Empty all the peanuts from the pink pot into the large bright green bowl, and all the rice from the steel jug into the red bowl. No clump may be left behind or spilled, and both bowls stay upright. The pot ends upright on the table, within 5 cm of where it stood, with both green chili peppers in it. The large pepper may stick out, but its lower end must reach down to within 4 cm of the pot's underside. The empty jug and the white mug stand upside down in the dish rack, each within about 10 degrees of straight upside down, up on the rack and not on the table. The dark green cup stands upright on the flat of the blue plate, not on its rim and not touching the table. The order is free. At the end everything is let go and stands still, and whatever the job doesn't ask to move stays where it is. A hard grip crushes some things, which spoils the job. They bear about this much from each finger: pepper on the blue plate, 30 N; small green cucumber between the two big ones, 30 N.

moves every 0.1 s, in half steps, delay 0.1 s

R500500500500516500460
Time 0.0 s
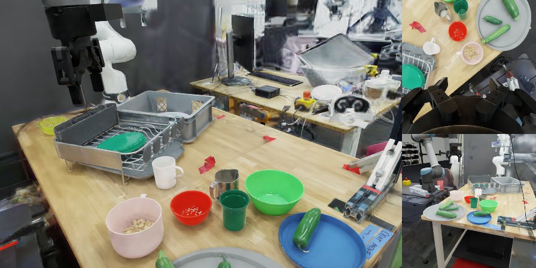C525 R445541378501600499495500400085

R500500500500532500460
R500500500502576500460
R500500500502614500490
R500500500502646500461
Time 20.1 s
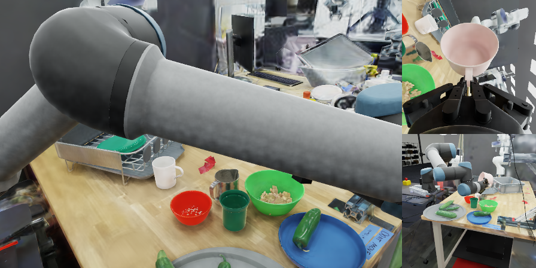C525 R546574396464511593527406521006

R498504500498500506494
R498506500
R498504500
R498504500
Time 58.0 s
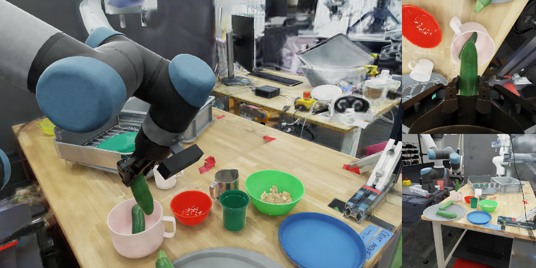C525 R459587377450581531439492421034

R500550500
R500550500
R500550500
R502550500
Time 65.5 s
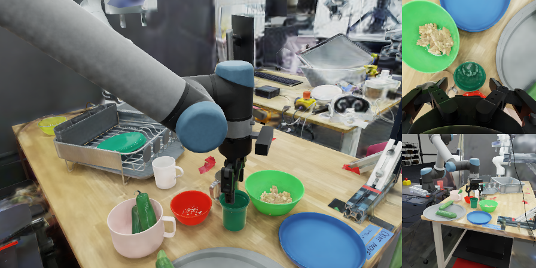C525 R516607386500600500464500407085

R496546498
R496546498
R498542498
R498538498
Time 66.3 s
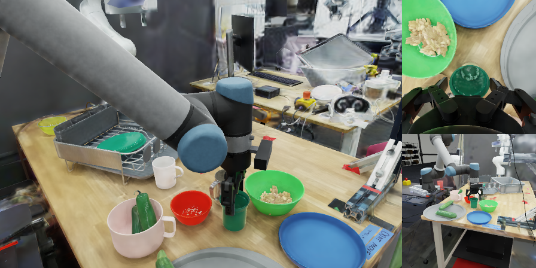C525 R516616386500600500464500407085

R498506498
R496504498
R498504498500500500460
R498502498500500500460
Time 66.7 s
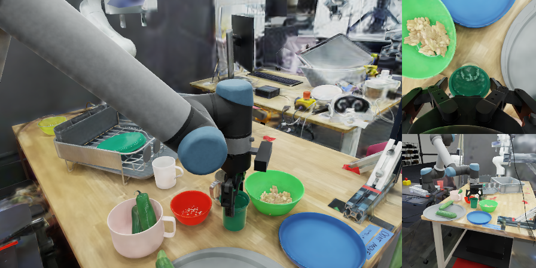C525 R516616386500600500464500407085

R498502498500500500460
hold
R500498498500502500460
R500498500500502500460
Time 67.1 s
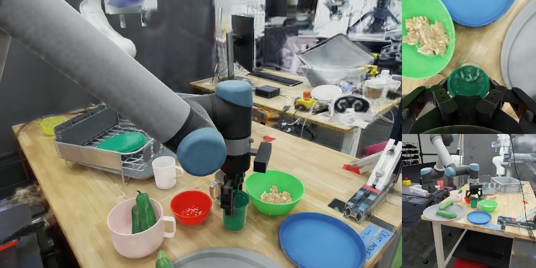C525 R515617386499600500464500407071

R502490500500500500460
R502482500500500500460
R502472500500500500460
R502460500
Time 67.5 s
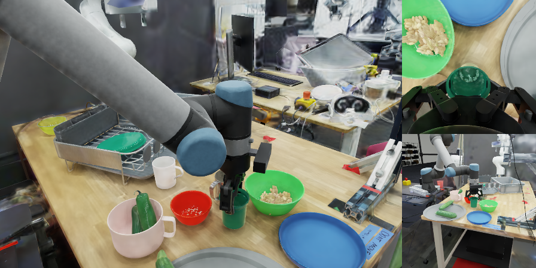C525 R515617386499600500464500407069

R504452500
R504448500
R504444502
R504444502
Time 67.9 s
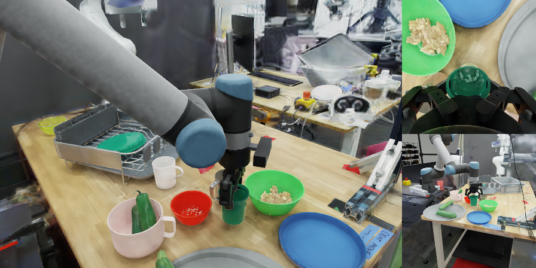C525 R515613385499600500464500407069

R504442502
R506442502
R506442502
R506442502
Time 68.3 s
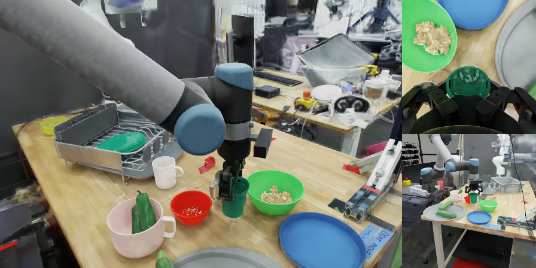C525 R515607385499600500464500407069

R504442502
R504442502
R504442502
R504442502
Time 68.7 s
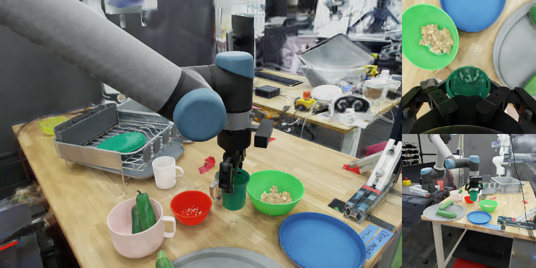C525 R515601386499600500464500407069

R504442502
R504442502
R504442502
R504442502
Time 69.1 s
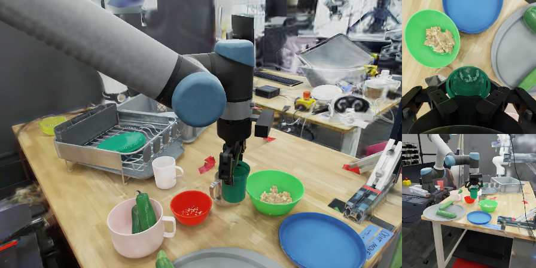C525 R515596386499600500464500407069

R504442502
R502442502
R502442502
R502440502
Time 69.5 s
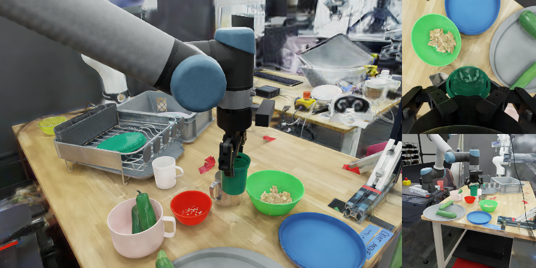C525 R515590386499600500464500407069

R502442502
R504442502
R504448502
R504456502
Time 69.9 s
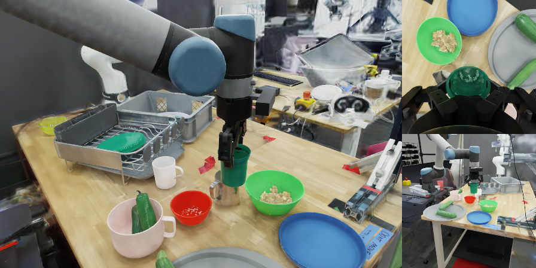C525 R515584386499600500464500407069

R502466502
R502474502
R502482502
R502486502
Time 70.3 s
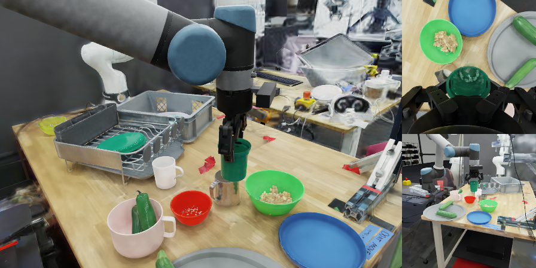C525 R515581386499600500464500407069

R502488502
R502488502
R502490502
R502492500
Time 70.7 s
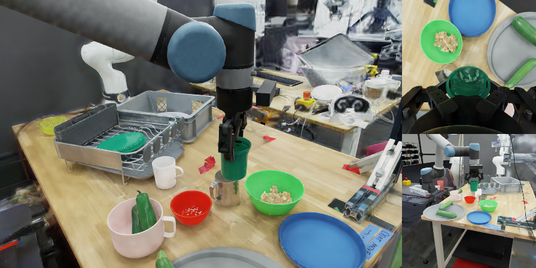C525 R515580386499600500464500407069

R502496500
R500498500
hold
hold
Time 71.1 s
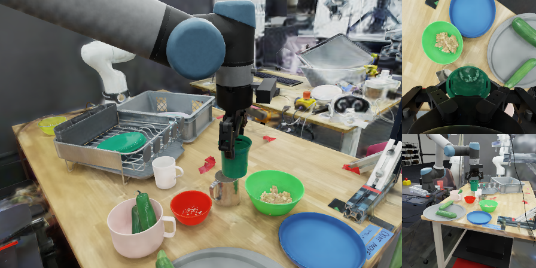C525 R516579386500600500464500407069

hold
R522512495
R581536476
R659576448
R729622414
R700612423
R718640402
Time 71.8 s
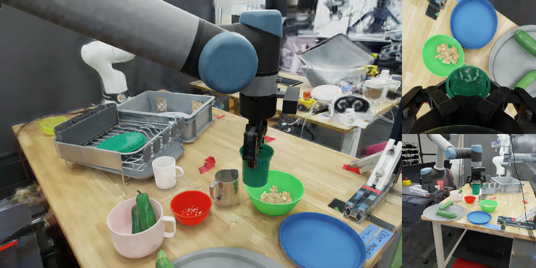C525 R531585381500600500464500407069

R656610422
R655624412
R626612421
R593588439
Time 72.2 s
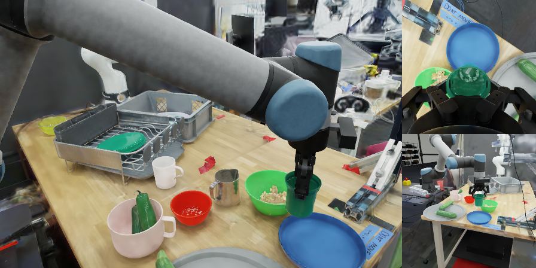C525 R553599371500600500464500407069

R560562457
R533538476
R517524487
R508516492
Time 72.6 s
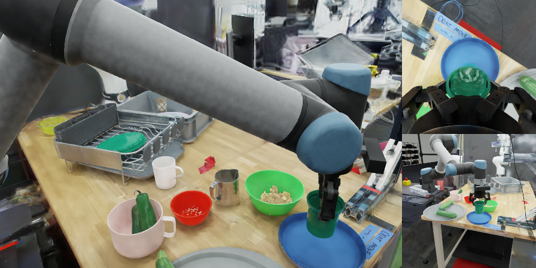C525 R561607366500600500464500407069

R502510494
R500506498
hold
hold
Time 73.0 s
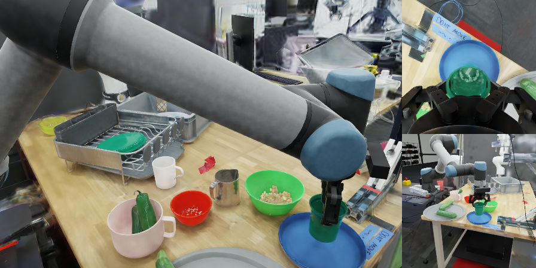C525 R563609365499600500464500407069

hold
R498498502
R498498502
R498498502
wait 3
R498496502
R500508500
R500518500
R500530500
R500540500
R500544500
R500544500
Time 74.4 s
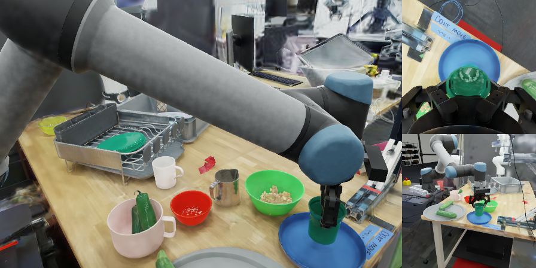C525 R562611365500600500464500407069

R500540500
R500536500
R500532500
R500528500
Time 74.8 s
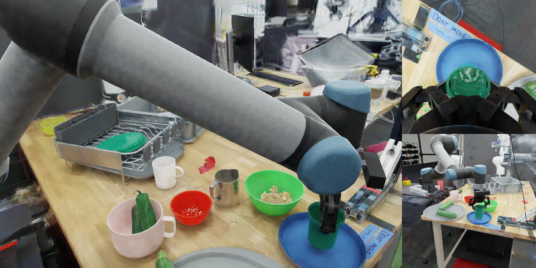C525 R562614365500600500464500407069

R498522500
R498518500
R498514500500500500516
R500514500500500500516
